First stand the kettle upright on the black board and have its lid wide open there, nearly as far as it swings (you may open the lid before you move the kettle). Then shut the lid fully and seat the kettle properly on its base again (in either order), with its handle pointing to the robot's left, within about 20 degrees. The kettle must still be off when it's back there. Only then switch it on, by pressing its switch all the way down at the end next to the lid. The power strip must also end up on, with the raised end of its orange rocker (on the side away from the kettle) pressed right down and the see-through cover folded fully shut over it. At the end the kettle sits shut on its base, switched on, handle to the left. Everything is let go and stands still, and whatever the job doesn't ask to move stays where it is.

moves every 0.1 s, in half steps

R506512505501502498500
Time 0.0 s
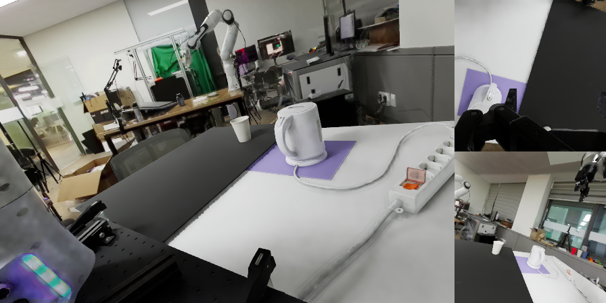C520 R481451391488599504409488541088e411390298

R515524510502504496500
R531548519505510494500
R542568527507514490500
R535556519506514492500
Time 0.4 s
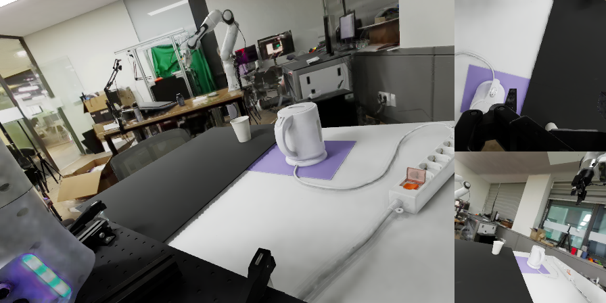C520 R484457394491599506410489543088e411390300

R540560519507514490500
R545562522508516488500
R549570524509518486500
R553578524509520486500
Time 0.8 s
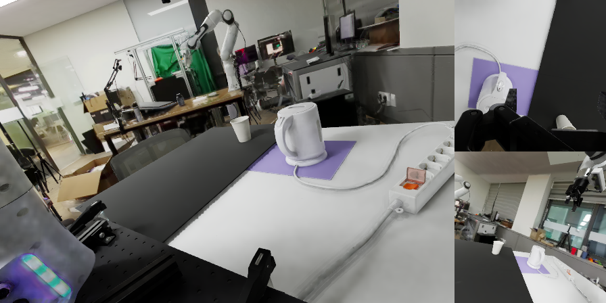C520 R489467399496599511413491548088e413389302

R555582524507520486500
R555582524507520486500
R557582525507520486500
R557580525507520486500
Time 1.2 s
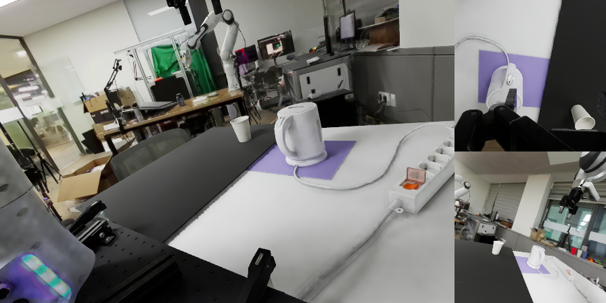C520 R497479403502599515417493555088e416389306

R556580527507520486500
R542556518503514488500
R542556518503514488500
R545558522506516487500
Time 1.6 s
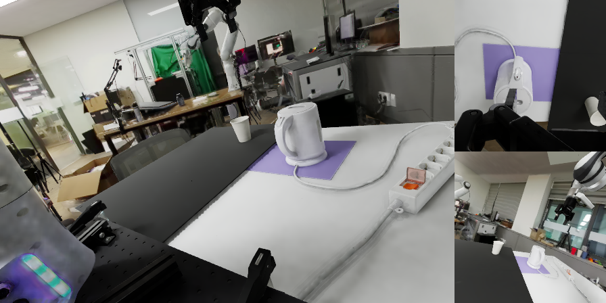C520 R503489407508598518421495561088e420389312

R552570525507518486500
R539556517503514488500
R540560517503514488500
R545562522506514487500
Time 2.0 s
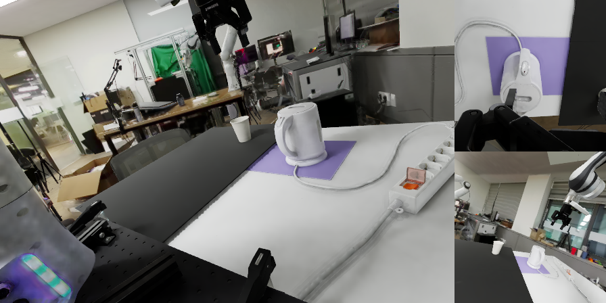C520 R508498410514597521425497566088e425389318

R552570525507516486500
R556578527507518486500
R558582528507518486500
R556584532507518486500
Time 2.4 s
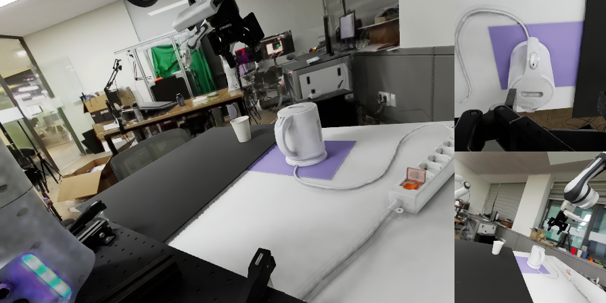C520 R515509414522595523430499572088e431391326

R542560523505514489500
R541558525507512490500
R549558528507512490500
R558564532508514488500
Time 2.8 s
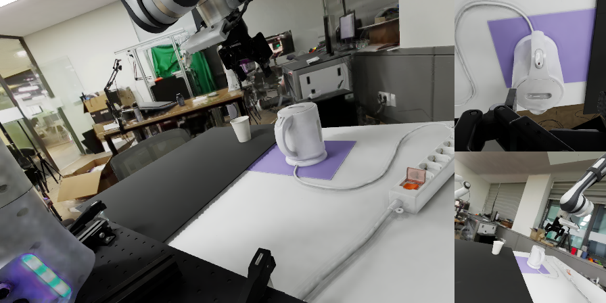C520 R519518417526593524434499575088e437394333

R548550525504512491500
R549558528503510493500
R549560533503508493500
R548562534505508494500
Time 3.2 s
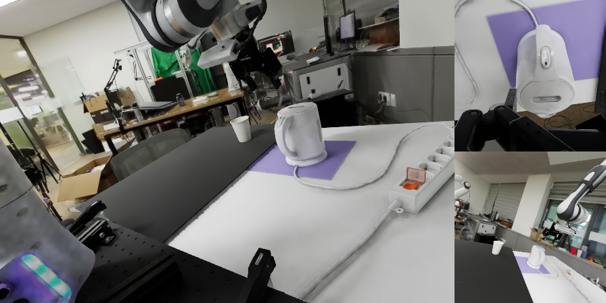C520 R525528420531592524438500579088e444399342

R541552529503506493500
R537546525503504495500
R533538523503502495500
R532532522
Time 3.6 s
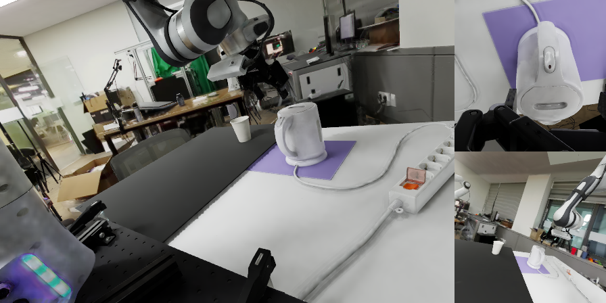C520 R528536422532591525439500580088e448404348

R529528518
R527524518
R524516514
R523512511
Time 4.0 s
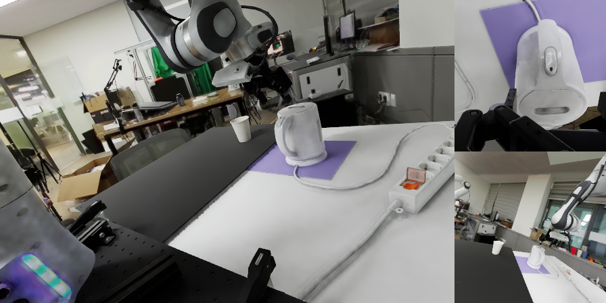C520 R530540424533591524439501579088e450406351

R522512510
R522512510
R522514510
R520512510
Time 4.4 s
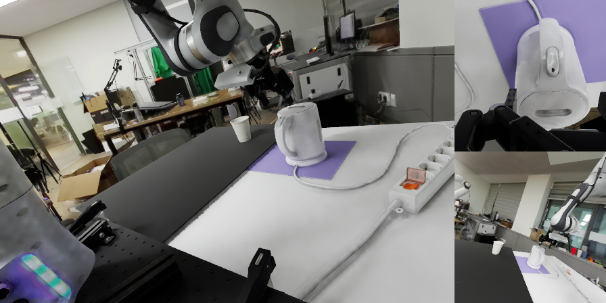C520 R531542424533591524439501579088e452408352

R518508509
R514502507
R514500507
R513498506
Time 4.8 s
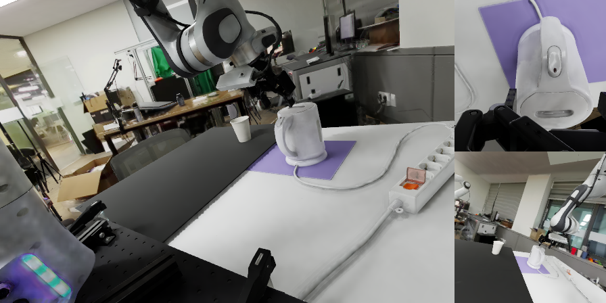C520 R532542425533591525439501580088e452409353

R511498505
R505500504
R500500504
hold
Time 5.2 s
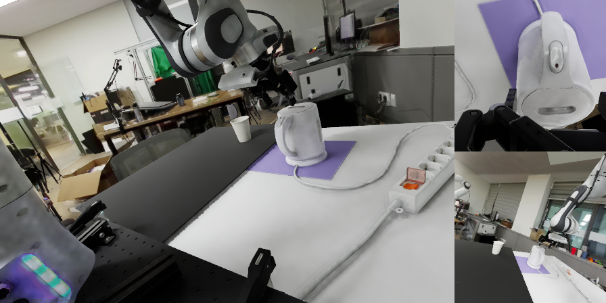C520 R533542425534591525440500580088e453409353

hold
hold
hold
hold
R497514496500500500491
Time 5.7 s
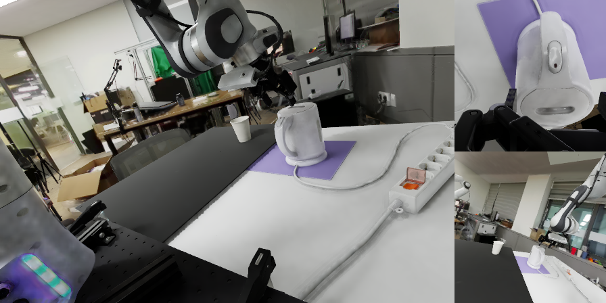C520 R533542425534591525440500580087e453410353

R493528497500500500491
R491554496500498500493
R491572496
R493574497
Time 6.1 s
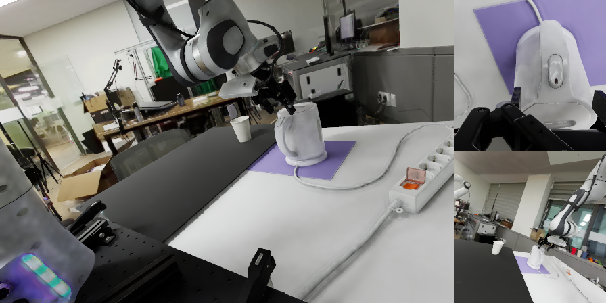C520 R532549425534591526439500580079e455413356

R497570496
R502554501
R505542503
R506524505
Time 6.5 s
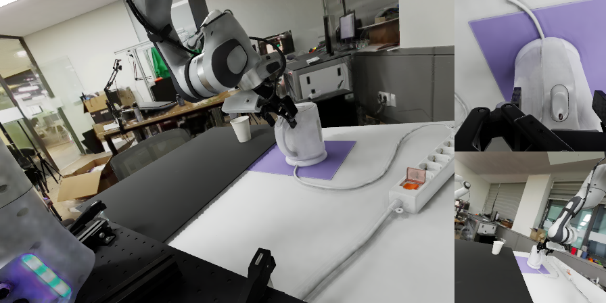C520 R531558424533591526439500579079e458418359

R506510505
R505502503
R504498502
R503498499500502500460
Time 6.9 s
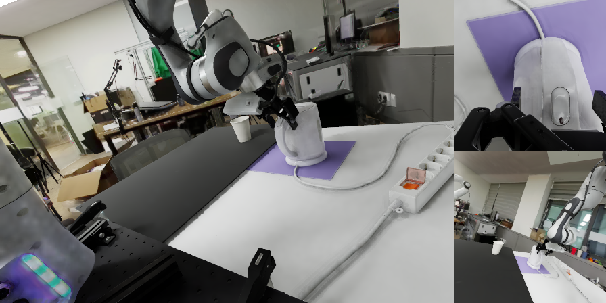C520 R532559425534591526439500579077e459419360

R501498498500502500460
R501498498500500500460
R501500498500500500460
R501500498500500500460
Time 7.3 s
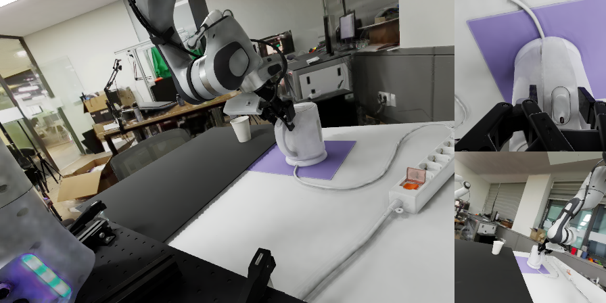C520 R532559425534591526439500579043e459419360

R500500500500500500460
R500500500500500500462
R500500500500500500471
R500500500500500500480
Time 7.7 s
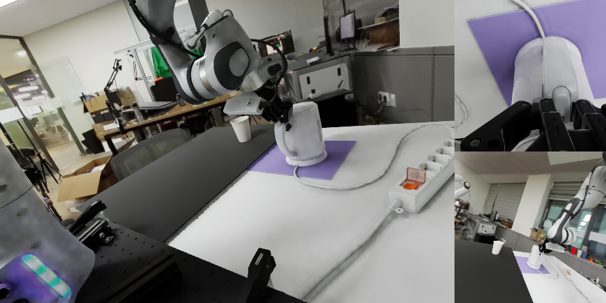C520 R532559425534590526439500579019e459419360

R498500499500500500481
R498500499500500500481
hold
hold
hold
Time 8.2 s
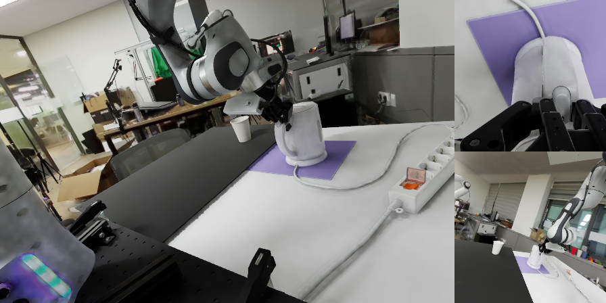C520 R532559425534590526440500580019e459419360

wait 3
R502492501
R505484504
R507476508
R511468510
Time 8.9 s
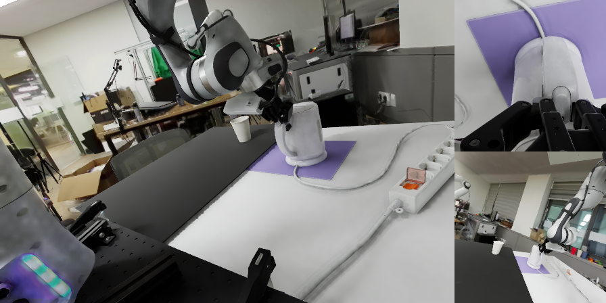C520 R532559425534590526439500580019e459419360

R514460513
R515452514
R510434512
R506414510500502500490
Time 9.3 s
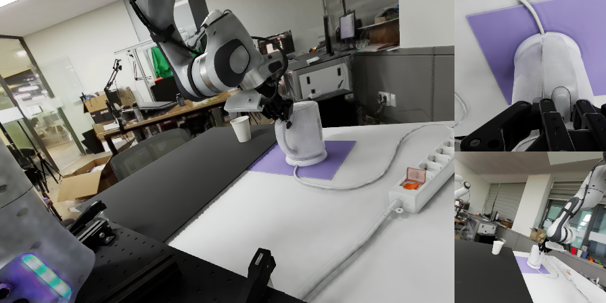C520 R533557426534591526439500580019e458418360

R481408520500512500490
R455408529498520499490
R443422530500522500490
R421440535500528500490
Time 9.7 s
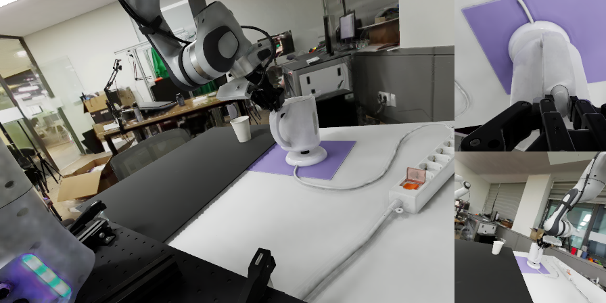C520 R529548432537590524444501583018e448414362

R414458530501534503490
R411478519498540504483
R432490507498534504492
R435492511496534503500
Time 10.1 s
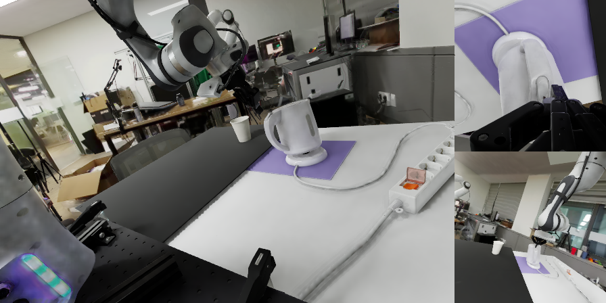C520 R516544438539590519457499590000e434412367

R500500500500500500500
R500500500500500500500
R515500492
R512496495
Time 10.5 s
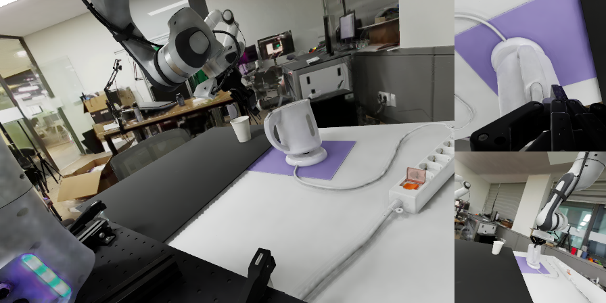C520 R514544438539590518459499591000e432412367

R504496500
R502496501
R502496501
R512492503496500498540
R522488506493500497540
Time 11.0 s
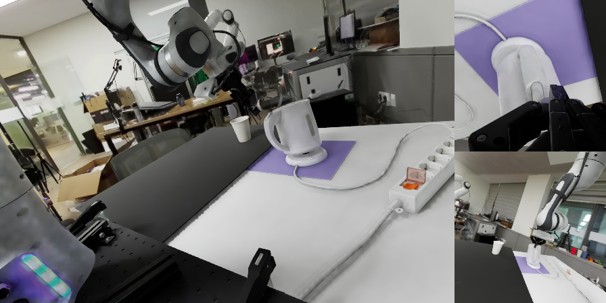C520 R515544439539590519459499591007e431412368

R538482509486502493540
R548480510480504490540
R546482511480504490540
R540486513482504491540
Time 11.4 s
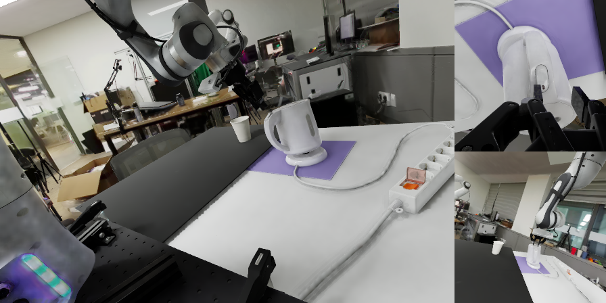C520 R520541440542590514459505591043e430414369

R538490509482506491540
R537490507484506492532
R533490505486508493523
R529490505487508494514
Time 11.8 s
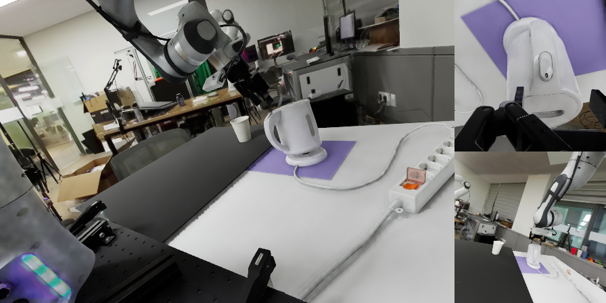C520 R523540441544590509459511591076e429416372

R527490504487508494505
R527488504487508494500
R525488503487506494500
R520490501490506493500
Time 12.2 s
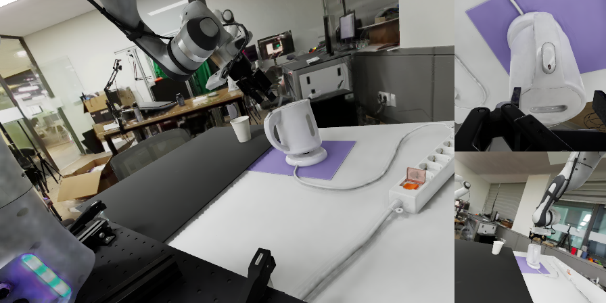C520 R526540442545589505460514591079e429417373

R516492499492506494500
R511494496494506495500
R508494497493506497500
R508492497493506497500
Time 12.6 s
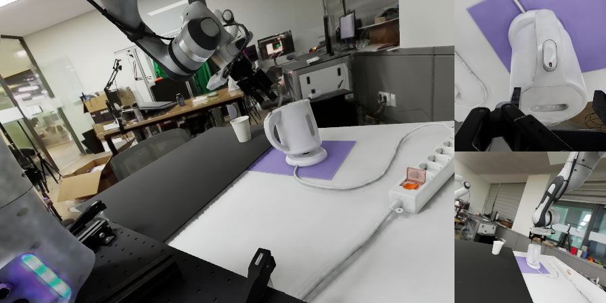C520 R527540442545589504460516590079e429418374

R508492497493506497500
R507492499495506496500
R504496500
hold
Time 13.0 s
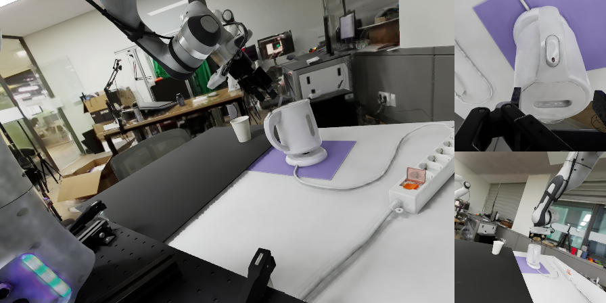C520 R528539442547588501463519591079e428419374

hold
hold
hold
hold
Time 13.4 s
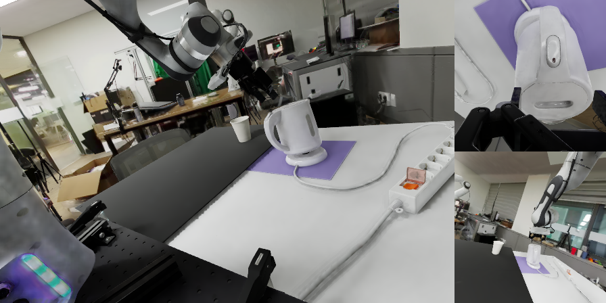C520 R528539442547588501463519591079e427419375

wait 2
R497508492
R497518483
R496540476
R495558469
R496550476
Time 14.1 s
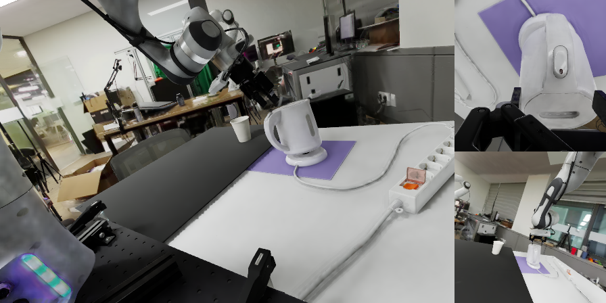C520 R528543439547588498464521591079e427421376

R497552488506500501500
R499550497508498502500
R499548502507498503500
R500538504507498503500
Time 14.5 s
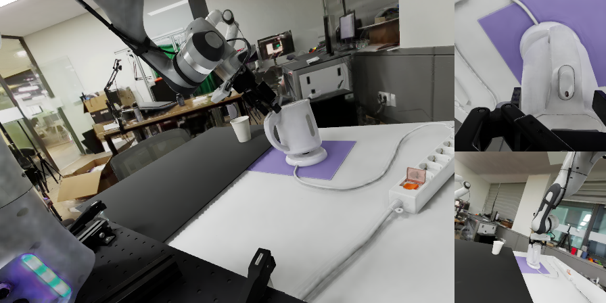C520 R528550437547588498464522591079e428424378

R501532507508500502500
R501528512510500503500
R501526512510500503500
R503526512508500502500
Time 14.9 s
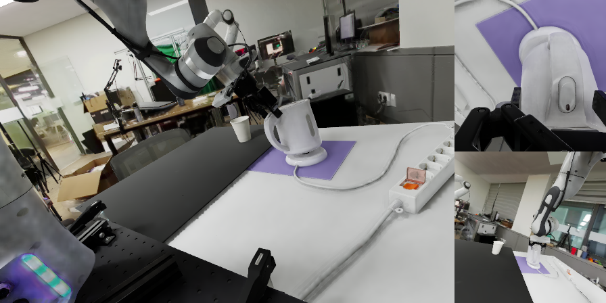C520 R527553436547588498464522591079e429425379

R503526512508500502500
R503526512508500502500
R502528514510500503500
R503522512510500503500
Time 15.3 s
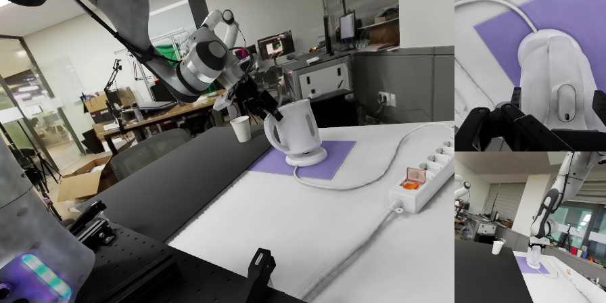C520 R527556436547588497464522590079e430427380

R503516512511500501500
R503510512509500500500
R501508512508500502500
R501508512508500502460
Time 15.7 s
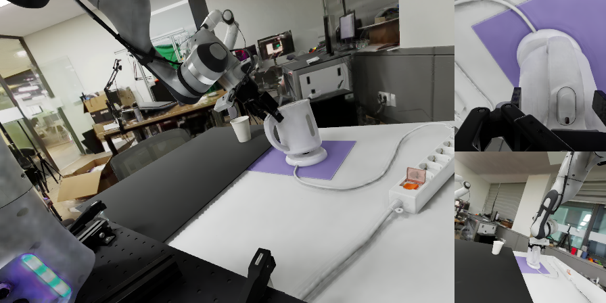C520 R528556437547588498464522591077e430428380

R499506511508500502460
R501506507508500502460
R500506504504498502460
R500504500502498501460
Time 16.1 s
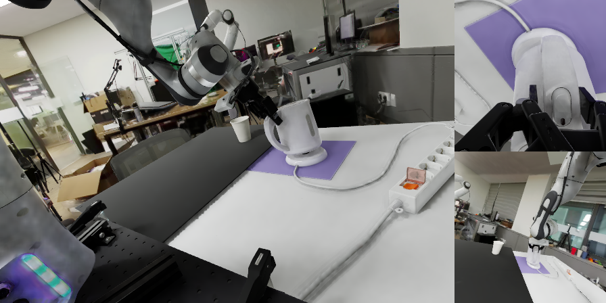C520 R528557438547588501465518592043e431428381

R500500500499496502460
R500498500499496502462
R498498499500498500471
R498498499500500500480
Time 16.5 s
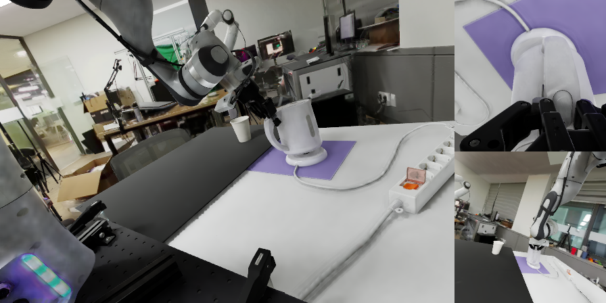C520 R528558438547588501463518591019e431428381

R498498499500500500481
R498498499500500500481
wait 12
R500490500
R504482502
R505472503
R509464504
R511456505
R512448503
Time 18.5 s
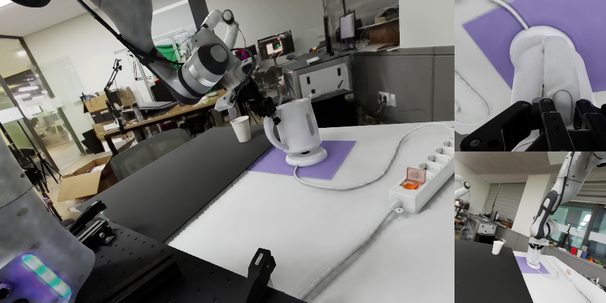C520 R528556439547588502463517591019e431427380

R507430503
R502414501497504501490
R471418508499512502490
R442428519500520500490
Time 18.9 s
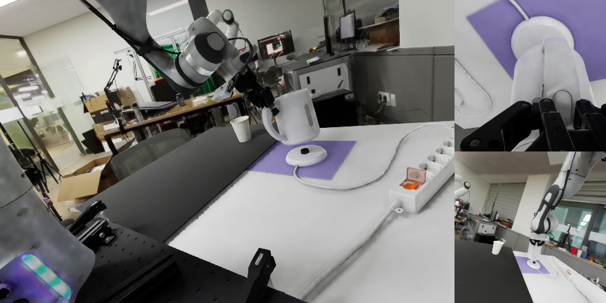C520 R528548441547588502465517592019e429424378

R428444520502524501490
R415464523504528500490
R413476522504532500490
R416480522505536498490
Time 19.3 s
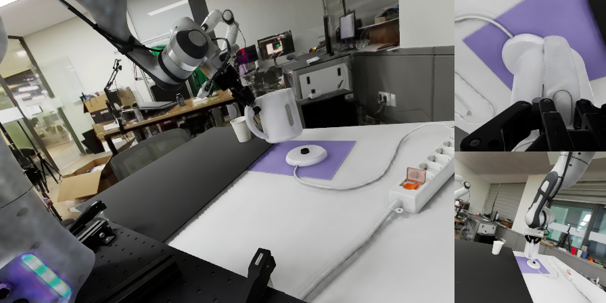C520 R514545446545589498476514596019e419421377

R439478515504530497490
R445478518504530495490
R446480520504532495490
R437480525504534495490
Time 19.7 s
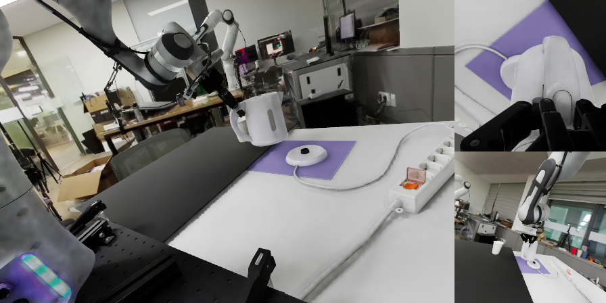C520 R501545449544590495489511599019e412421377

R450482525503528495490
R449480531503530493490
R448480535503532493490
R442480541504536491490
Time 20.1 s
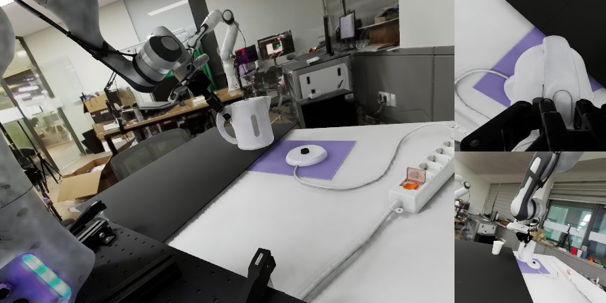C520 R489545452542591492502509600019e406421376

R456480536503528490490
R452482539503530490490
R449482540503532490490
R441480543503534490490
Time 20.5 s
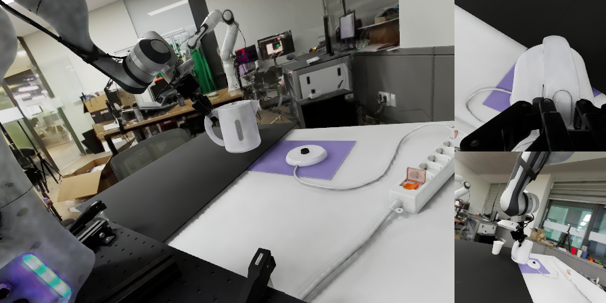C520 R478545456540591488515506599019e400423376

R457480539503528490490
R452480539503530490490
R448480539503532490490
R440480542503534490490
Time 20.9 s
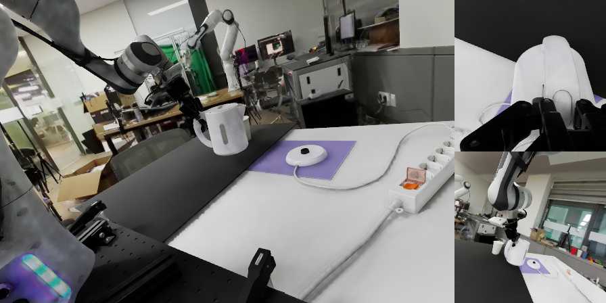C520 R467545460538591485527504596019e396426376

R455480538503528490490
R453494537503528490490
R450506538503530490490
R463508531501526489490
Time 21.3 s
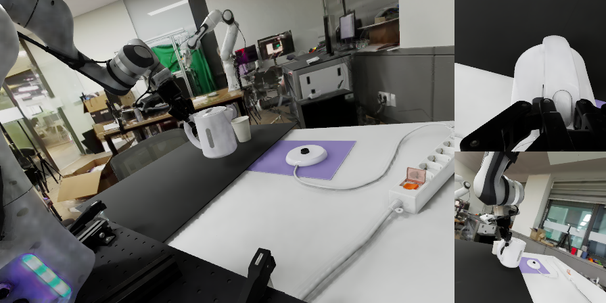C520 R457545464536592483539502592019e393429377

R473528527498520490490
R485540522498516490490
R496540518498514490490
R506540516497510492490
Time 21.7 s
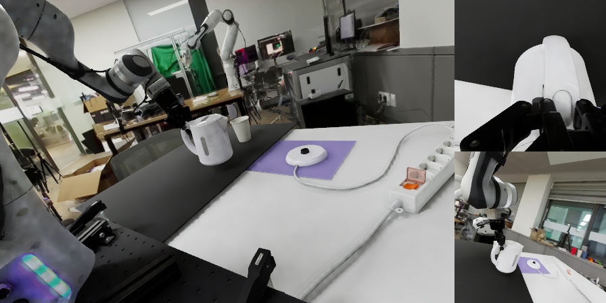C520 R452552466536591481544501590019e390434380

R510534516499508493490
R514528516499506493490
R515514519501506494490
R515510520501506494490
